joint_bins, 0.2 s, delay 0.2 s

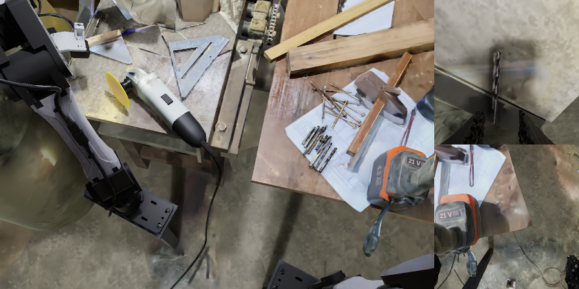R joints -41 90 110 -89 -17 -37, 273 -394 302, 44 2 -90, -1 -100 -2, 94. L joints 58 116 88 -62 0 103, 199 553 49, -1 -1 -100, -71 -70 1, 29. Camera -70 -31 801, 33 17 -93, 46 -89 0

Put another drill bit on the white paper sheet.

128 128 128 128 128 128 255 129 129 130 126 129 129 75
